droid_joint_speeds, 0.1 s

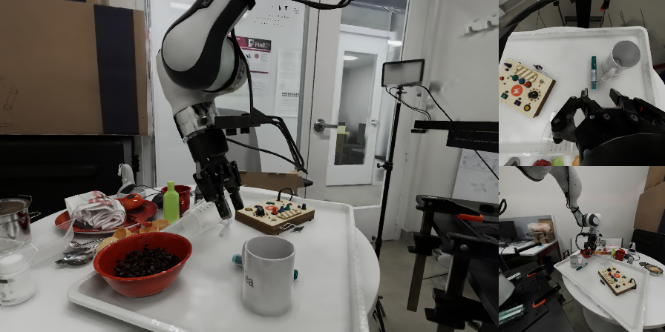R joints 6 47 -4 -93 4 116 0, 563 40 119, -43 0 -90, -2 100 1, 52. Camera 338 484 307, 39 -90 -19, -92 -40 3

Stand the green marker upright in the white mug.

[0.00, 0.03, 0.00, 0.00, 0.01, 0.03, -0.01, 0.37]
